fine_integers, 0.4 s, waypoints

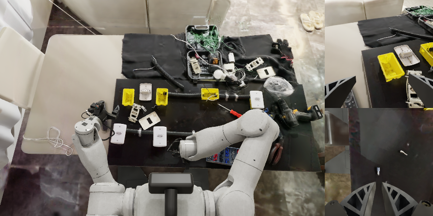R 213 -112 46, -2 1 -100, 100 3 -2, 10. L 462 311 183, 77 -22 -60, -26 -96 1, 90. Camera 57 28 1248, 35 0 -94, 2 -100 1
21260,-11158,4610,-21722,-22459,131,1025,46186,31143,18297,26807,-3575,13366,8980

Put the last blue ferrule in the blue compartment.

21171,-10559,4265,-21791,-22592,79,984,46186,31142,18297,26807,-3575,13366,8980
